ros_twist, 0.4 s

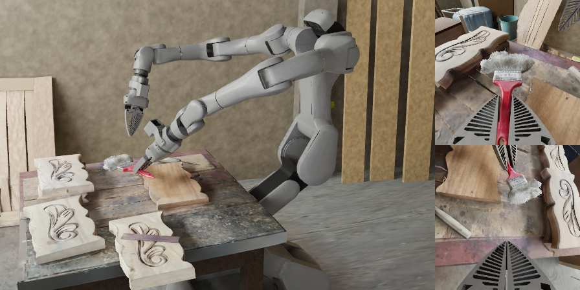R 638 -362 124, 29 34 -89, 95 0 31, 0. L 661 -97 72, 43 -57 -70, -82 -56 -5, 22. Camera 1000 1686 821, -32 -88 -34, -94 34 0

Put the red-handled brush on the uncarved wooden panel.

right_twist: {linear: {x: 0.000, y: 0.000, z: 0.000}, angular: {x: 0.00, y: 0.00, z: 0.00}}
right_gripper: {position: 0.000}
left_twist: {linear: {x: -0.124, y: 0.077, z: -0.002}, angular: {x: 0.00, y: 0.01, z: -0.16}}
left_gripper: {position: 0.000}
